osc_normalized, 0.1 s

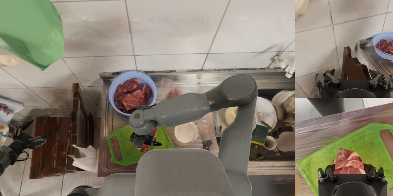R 244 37 42, -11 -1 -99, 17 99 -3, 74. L 295 455 233, 75 -30 -59, -37 -93 0, 89. Camera 61 17 1166, 35 0 -94, -1 -100 0

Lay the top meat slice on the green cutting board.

[0.002, 0.002, -0.033, 0.000, 0.000, 0.000, -0.52, 0.000, 0.000, 0.000, 0.000, 0.000, 0.000, -1.00]
